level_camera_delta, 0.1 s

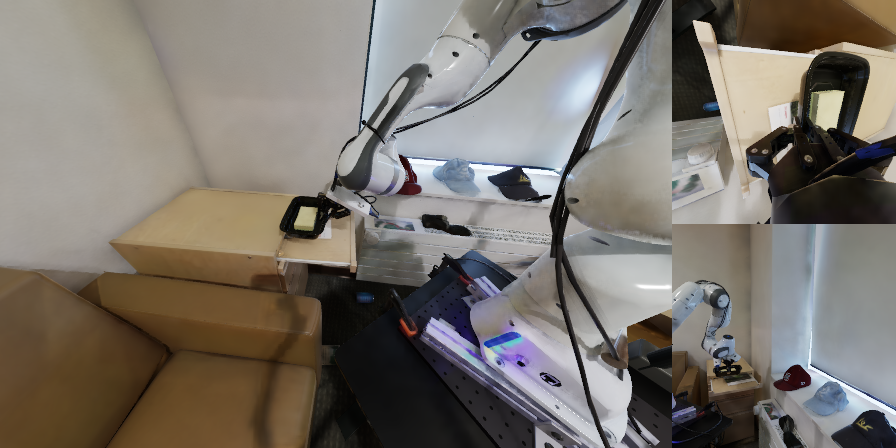R -20 421 550, -45 89 6, -89 -46 9, 10. Camera 480, 3 63 78, 100 -5 0

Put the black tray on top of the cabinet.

R508491492498501499490
